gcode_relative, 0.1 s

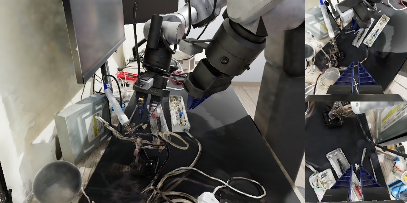R 423 79 46, 19 36 -91, 96 -28 9, 22. L 287 220 161, 37 -44 -82, -77 -64 0, 13. Camera 337 750 406, 8 -91 -41, -100 -9 -1

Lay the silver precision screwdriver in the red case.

T1 G91 G1 X1.4 Y0.1 Z-0.4 A0.2 B-0.3 C-0.9 S21.8
T2 G91 G1 X0.0 Y0.0 Z0.0 A0.0 B0.0 C0.0 S13.2
